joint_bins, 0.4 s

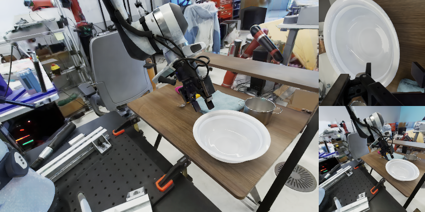R joints 4 30 4 -123 -54 134 52, 528 -27 101, 0 -55 -83, 0 83 -55, 64. Camera 182 -333 427, 42 72 -55, 81 -57 -14

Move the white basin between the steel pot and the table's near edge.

129 117 129 125 135 122 120 188
